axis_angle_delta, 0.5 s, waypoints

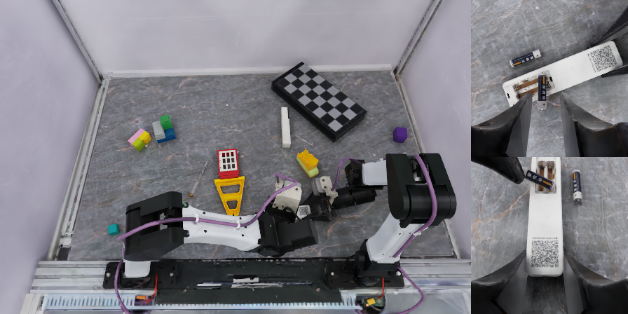R 180 -162 18, -10 93 -36, 99 10 0, 36. L 151 -81 63, 76 -19 -62, -26 -97 -3, 29. Camera -164 13 955, 49 3 -87, 0 -100 -3

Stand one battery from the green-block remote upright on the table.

right position: 0.0 -0.2 -0.3; rotation: -0.95 0.20 0.23 1.4; gripper: 0.9
left position: 0.0 0.5 -2.9; gripper: 2.4
